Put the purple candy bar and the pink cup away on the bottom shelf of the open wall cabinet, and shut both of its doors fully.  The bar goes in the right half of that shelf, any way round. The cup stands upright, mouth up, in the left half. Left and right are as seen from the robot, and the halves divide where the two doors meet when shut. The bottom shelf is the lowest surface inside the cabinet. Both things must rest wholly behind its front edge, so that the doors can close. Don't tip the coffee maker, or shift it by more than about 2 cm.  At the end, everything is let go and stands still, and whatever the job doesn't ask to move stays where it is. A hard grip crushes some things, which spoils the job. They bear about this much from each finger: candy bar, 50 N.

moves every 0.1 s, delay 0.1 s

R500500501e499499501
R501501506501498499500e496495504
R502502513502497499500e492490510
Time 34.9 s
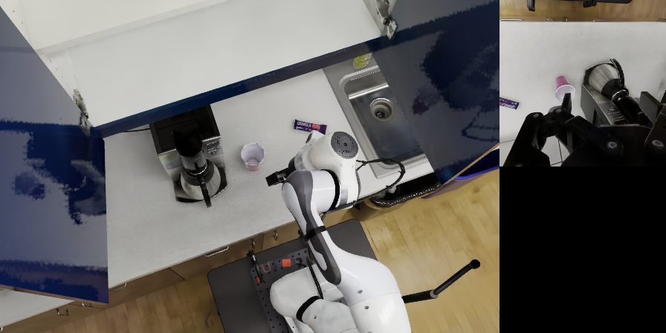C570 R527813356467594508411471464088e571758233

R504504522503494498500e486483517
R506507533504492497500e479476526
R509509542504490496500e472469536
R511513551504488495500e467464546
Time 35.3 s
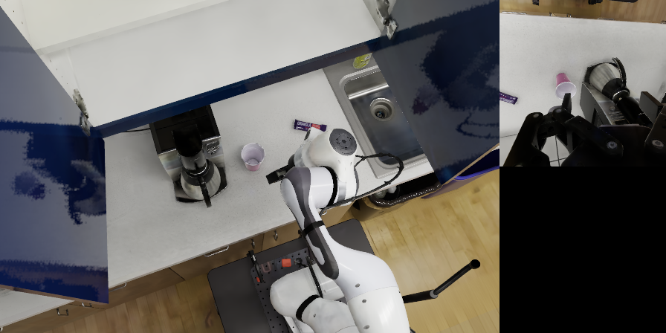C570 R527815361468594509414474457088e569755237

R514517558504486494500e463462556
R516523564505485494500e462462565
R519529569505483494500e463465573
R522536571505481494500e466469581
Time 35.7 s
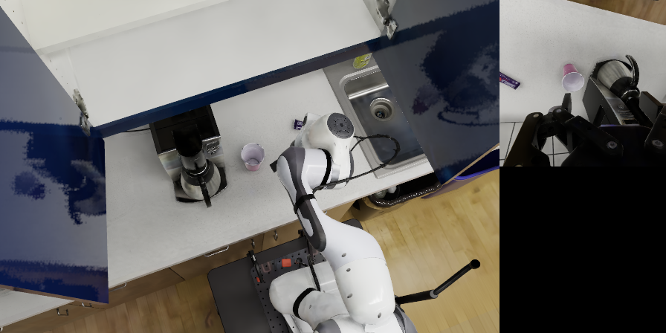C570 R531821376471595510419482444088e561746251

R524543573504480494500e469475588
R527550573504479494500e474481593
R529557572504478495500e480489597
R532563570504478496500e486497598
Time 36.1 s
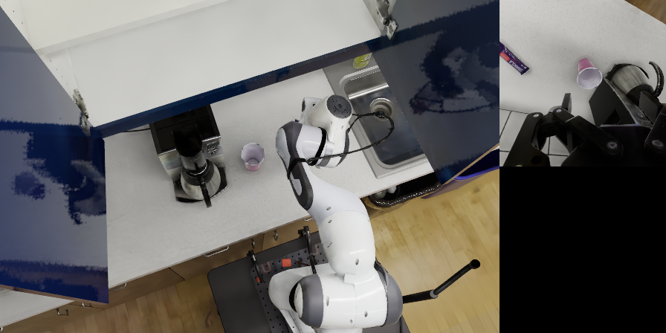C570 R538835394475597509432489428088e553740272

R533569566504478496500e492505598
R534573561504478497500e498512596
R534575555504478498500e504519592
R533576550504479499500e509525586
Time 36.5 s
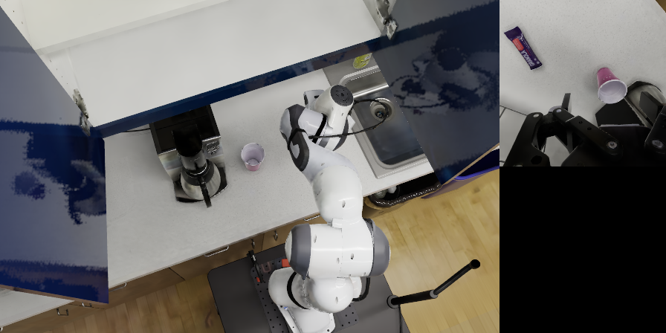C570 R547857409478597507449494414088e551741297

R533576544504481500500e513529579
R531574538504482501500e517532572
R528570532504484501500e518534563
R524563527505485501500e519533554
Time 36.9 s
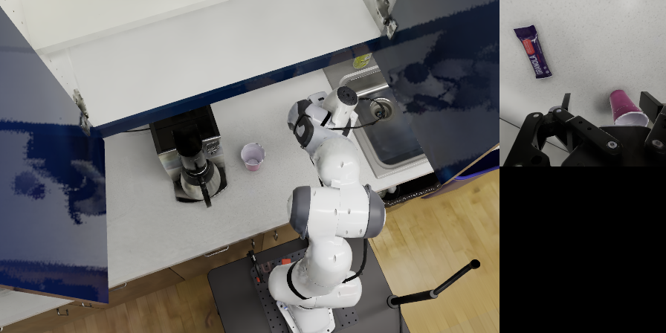C570 R557880417478597504465496406088e553749318

R520555523505487501500e518531544
R516545520505490502500e517527535
R512534517504492502500e514522527
R509521515504495502500e511516518
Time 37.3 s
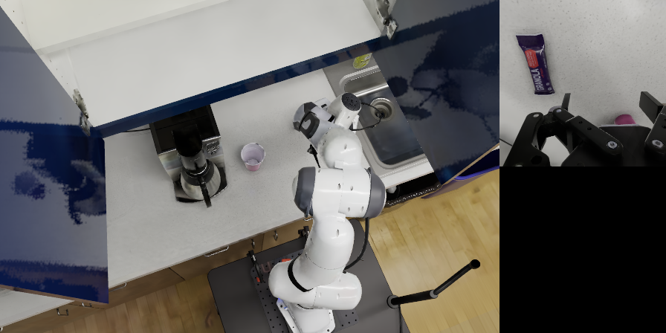C570 R562896420477597503476497403088e557756329

R505510513504497501500e507509510
R502502512503498501500
R500498510503499501500
R500497509503499501500
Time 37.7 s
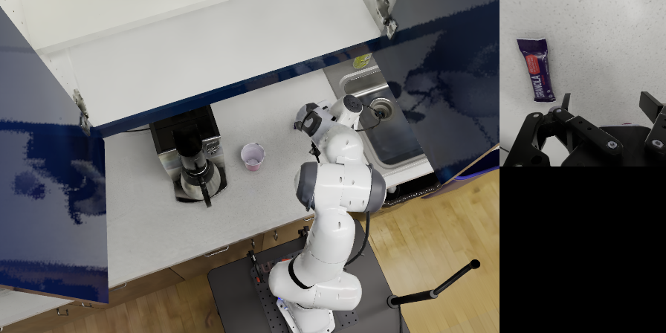C570 R563899421477597503478498402088e558759333

R500497507
R501498507
R501498506
R501499504
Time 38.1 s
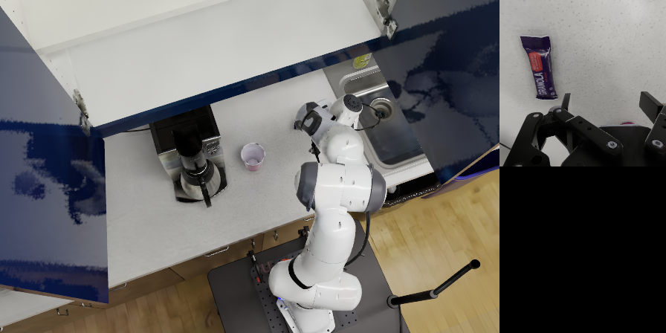C570 R563898423476597504479499402088e558759333

R501500502
hold
hold
hold
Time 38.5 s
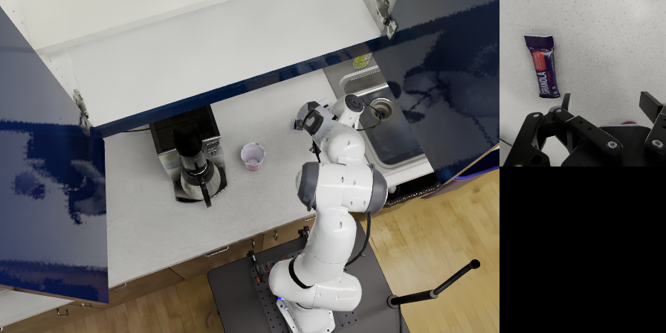C570 R563899423475597505479500402088e559759333

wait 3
R506500514500501500480
R512501527500501500480
R517502537500501500483
R520506541498501500494
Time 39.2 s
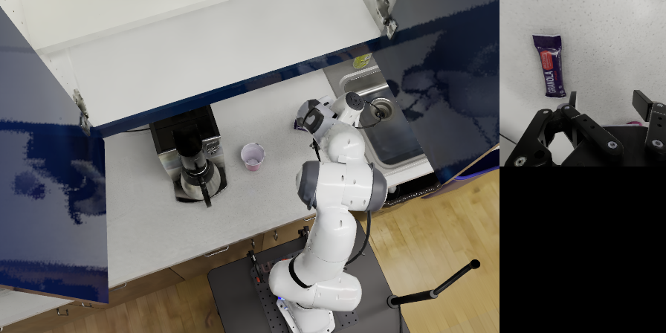C570 R565898428476597507479502402071e559761335

R522510542497501501500
R522512541496501500500
R518523536496501500500
R512533531495501499500
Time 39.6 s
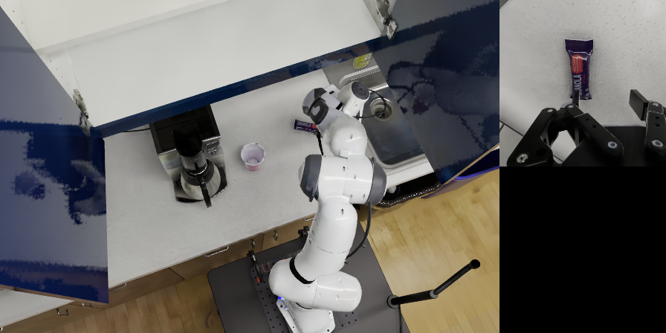C570 R570900442474596509478504403067e562770342

R507536523495501499500
R501542515495501499500
R497545509496500499500
R493545505496500498500
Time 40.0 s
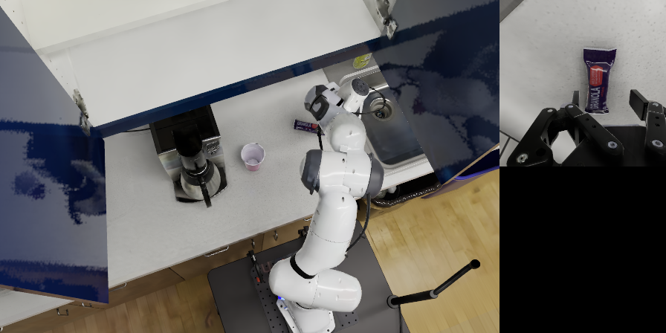C570 R571912447474596508478502403067e564780349

R493538505497500498500
R494530506498501498500
R496518505
R499508505
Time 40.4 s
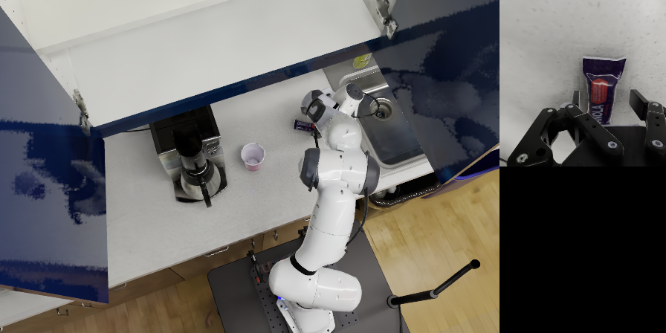C570 R569922448473596506478500402067e564786353

R500501504
R500498503
R500498501499501498460
R499499500499501498460
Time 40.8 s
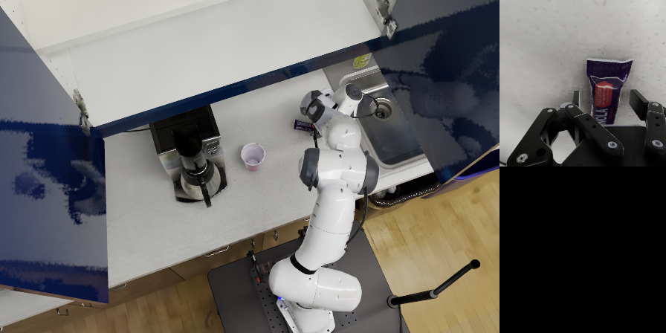C570 R569923449474596507477500403064e564788353

R499499499499500498460
R500499499499500498460
R501499499499500498460
R502500498499500499466
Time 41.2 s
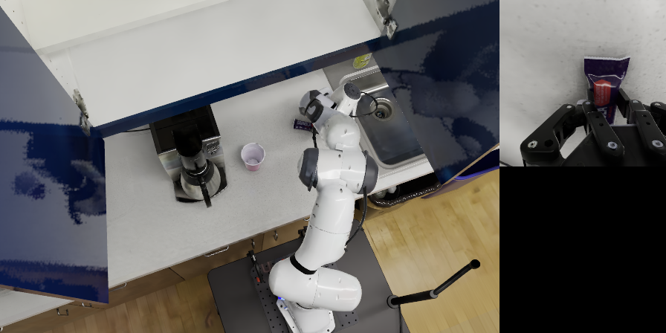C570 R568923449475597506477500403034e563788354

R503500498499500499466
R503500498500500499466
R502491498
R502483498
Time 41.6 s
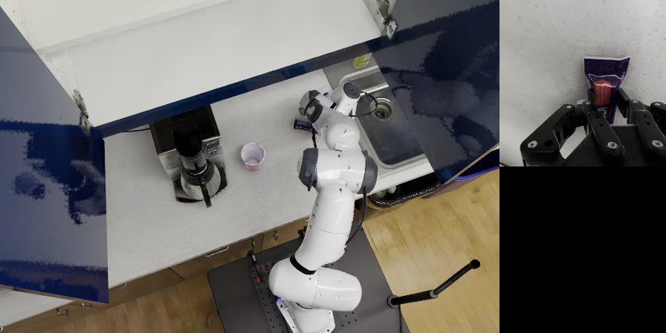C570 R568923449475597506477500403034e563787353

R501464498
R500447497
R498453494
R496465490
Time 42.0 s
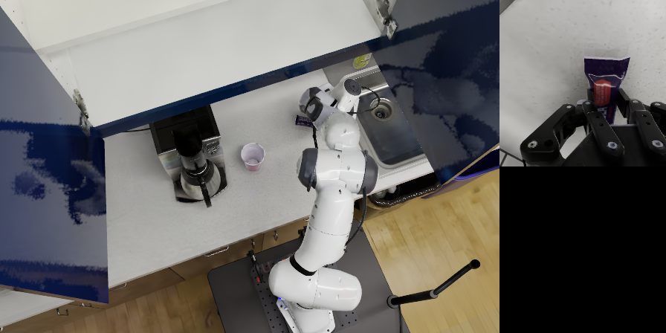C570 R570914452477597508476503403027e562784352

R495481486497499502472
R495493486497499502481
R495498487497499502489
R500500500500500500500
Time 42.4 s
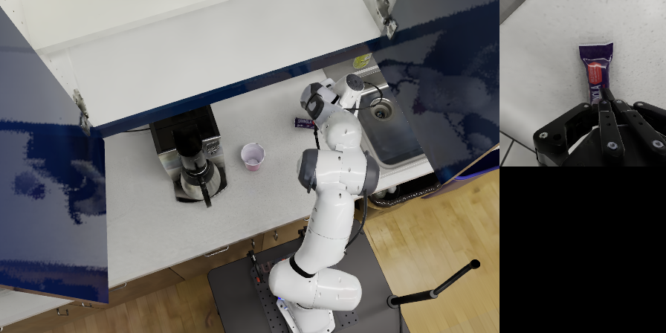C570 R570910451477597508477502403001e562781350

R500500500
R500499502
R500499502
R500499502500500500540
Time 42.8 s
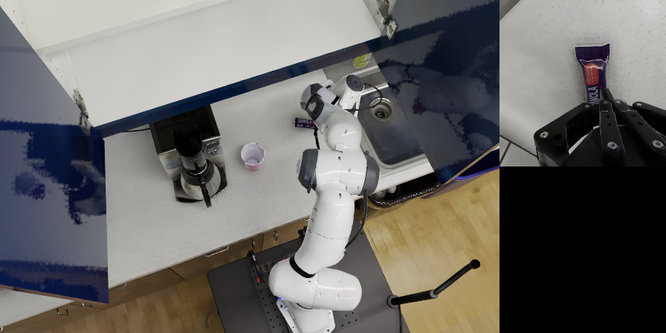C570 R570910450476597507477501403000e562781350

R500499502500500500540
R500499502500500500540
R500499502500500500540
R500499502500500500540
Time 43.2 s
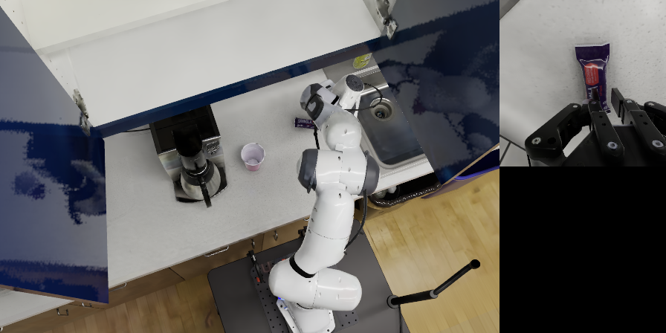C570 R569911450477597507477501403032e562781350

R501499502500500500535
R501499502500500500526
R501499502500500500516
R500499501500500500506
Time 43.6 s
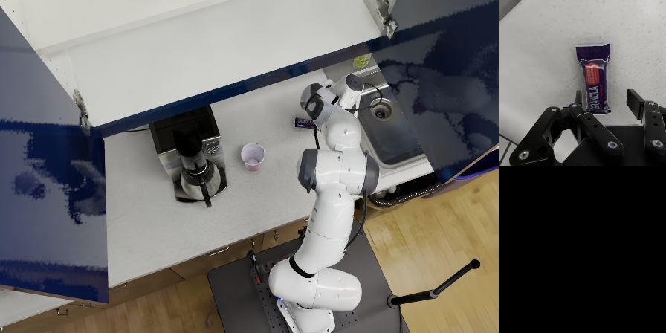C570 R570910451477597507477502403068e562781350

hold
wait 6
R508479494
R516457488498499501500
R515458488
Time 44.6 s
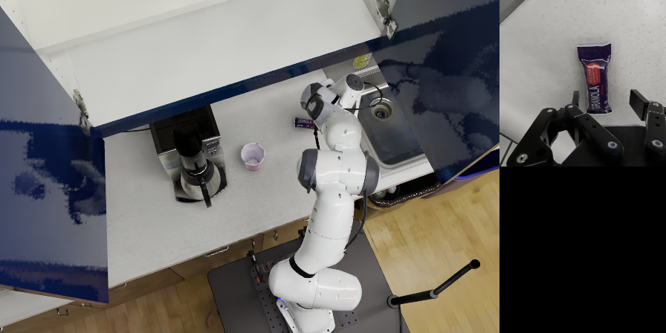C570 R571909451477597507477502403068e562780350

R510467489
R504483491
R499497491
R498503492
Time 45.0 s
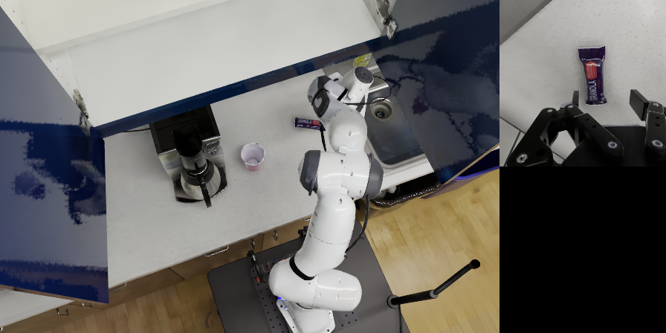C570 R574899450477597506477500403068e563775346

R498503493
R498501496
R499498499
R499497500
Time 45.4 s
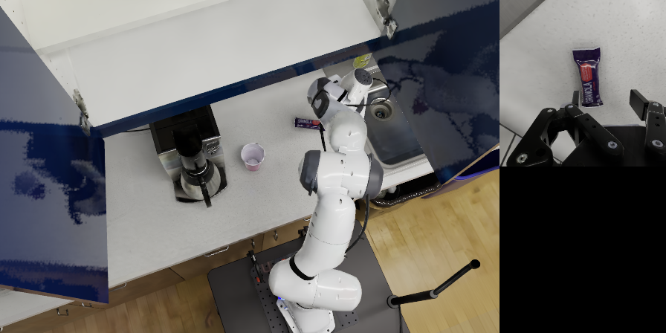C570 R574900448476597505477499403068e563775346

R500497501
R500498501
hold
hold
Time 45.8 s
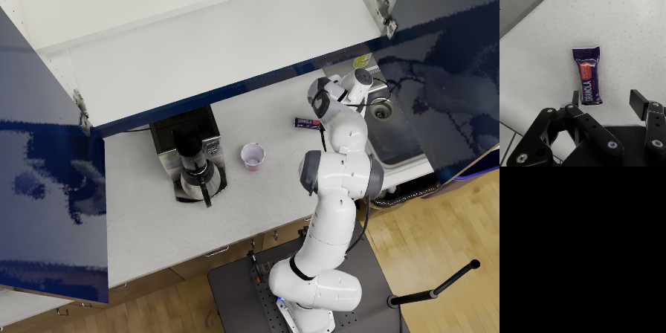C570 R574899448476597505477499403068e563774346

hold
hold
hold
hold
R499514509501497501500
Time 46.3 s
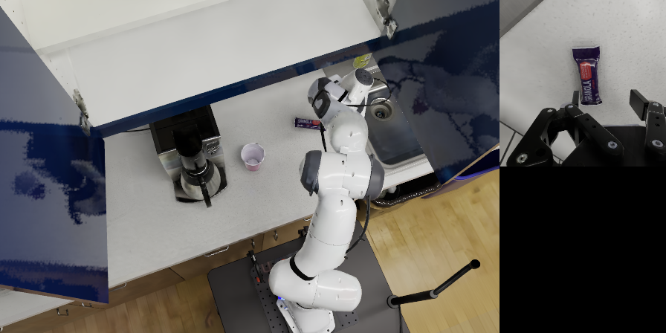C570 R574899448476597505478500403068e563774346

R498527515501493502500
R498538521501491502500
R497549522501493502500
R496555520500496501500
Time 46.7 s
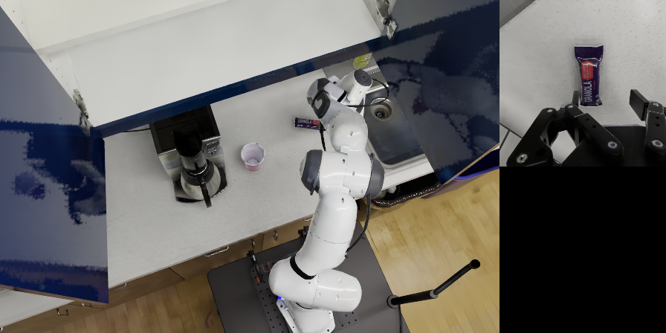C570 R572905449474596504485500401068e564779348

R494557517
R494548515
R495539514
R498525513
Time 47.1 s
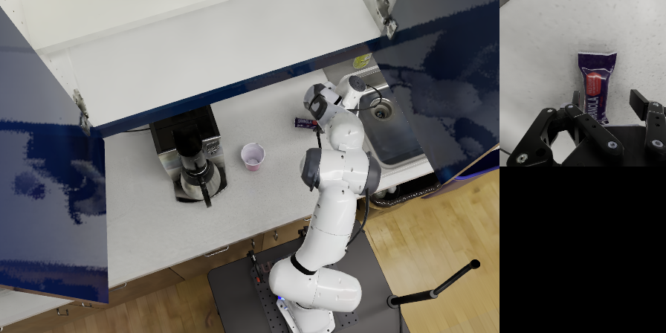C570 R570919450473596503486499401068e565787353

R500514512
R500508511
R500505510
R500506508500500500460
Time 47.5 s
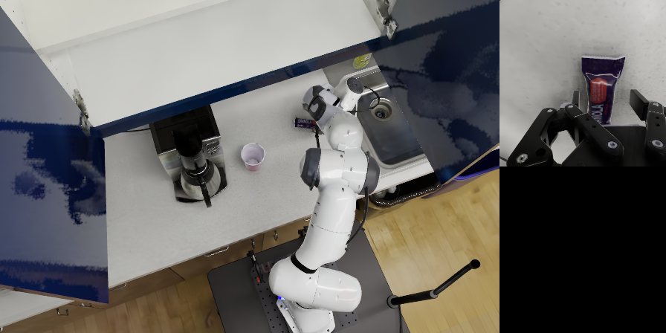C570 R570921452473596504486500401068e565790354

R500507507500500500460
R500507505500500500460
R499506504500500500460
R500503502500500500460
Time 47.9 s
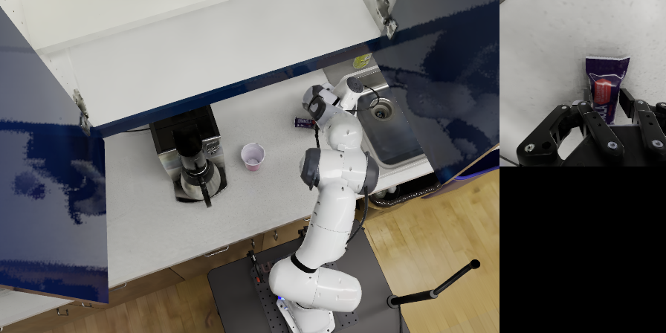C570 R570922453473596504486501401034e565792355

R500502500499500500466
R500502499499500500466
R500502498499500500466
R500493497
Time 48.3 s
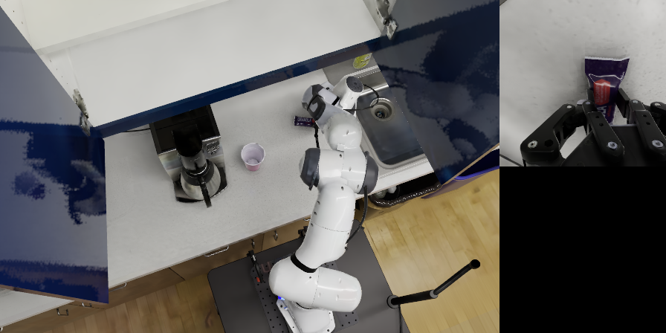C570 R570922454473596505486501401034e565792355

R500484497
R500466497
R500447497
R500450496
